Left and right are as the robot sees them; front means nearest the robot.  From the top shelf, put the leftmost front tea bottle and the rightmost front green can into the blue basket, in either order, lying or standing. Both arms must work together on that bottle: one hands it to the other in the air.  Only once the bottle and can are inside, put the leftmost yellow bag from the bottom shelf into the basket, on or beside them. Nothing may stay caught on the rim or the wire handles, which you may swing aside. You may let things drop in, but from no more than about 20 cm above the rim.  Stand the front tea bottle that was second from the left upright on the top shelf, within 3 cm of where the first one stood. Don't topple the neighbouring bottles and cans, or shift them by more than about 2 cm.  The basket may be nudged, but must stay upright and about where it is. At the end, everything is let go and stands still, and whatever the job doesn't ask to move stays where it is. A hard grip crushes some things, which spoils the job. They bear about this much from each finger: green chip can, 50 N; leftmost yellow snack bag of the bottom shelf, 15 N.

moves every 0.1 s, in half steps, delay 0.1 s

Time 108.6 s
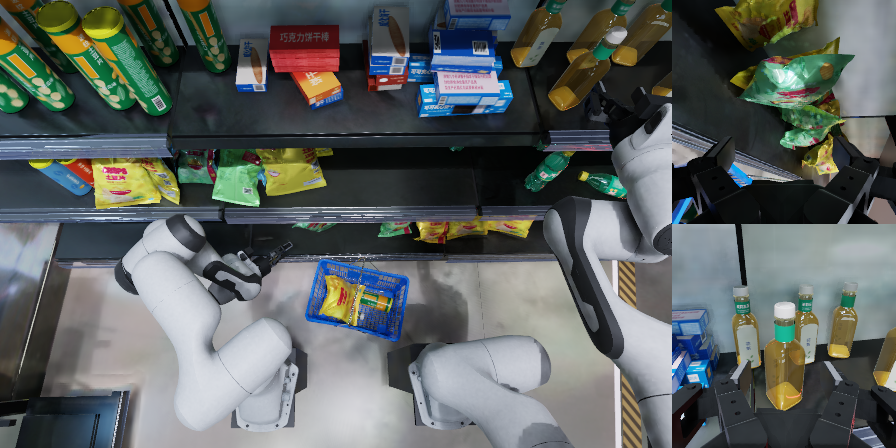C568 R629638372518526595598500482062e593636209 L453849364568537563539409513085e398709315

L493514533539532524494
L493520529539534524494
L494524525539534524495
L496528522539534524500
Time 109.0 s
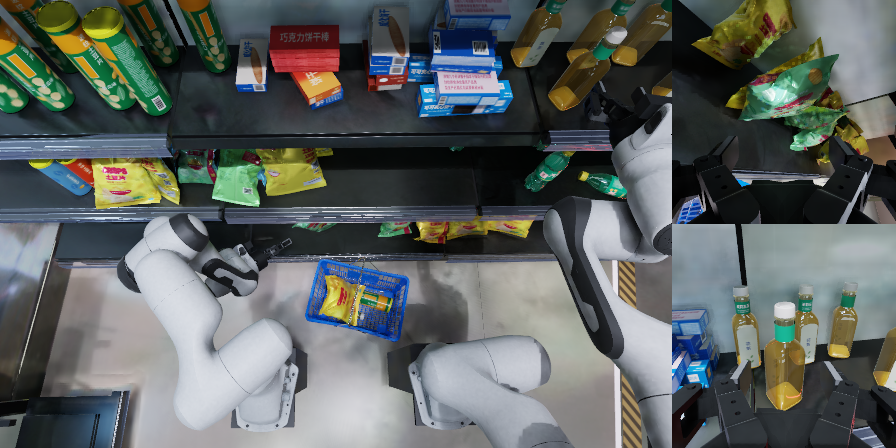C568 R629638372518526595598500482062e593636209 L450849369570535562551414491079e400709316

L496530522539534524500
L496530522539534524500
L494530523539534524500
L494528523539534524500
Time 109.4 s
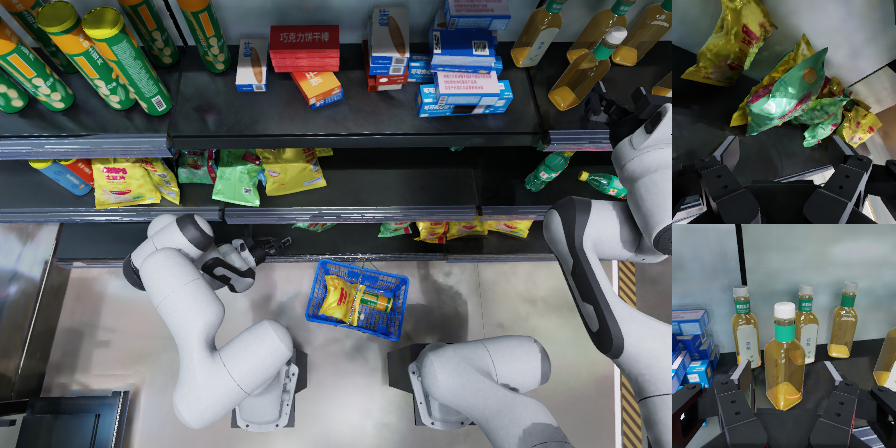C568 R629638372518526595598500482062e593636209 L449850374573534559559426468078e402711317

L494528523539534524494
L494528523539534524494e534542515
L494528523539536524495e534542515
L496530520539536524500
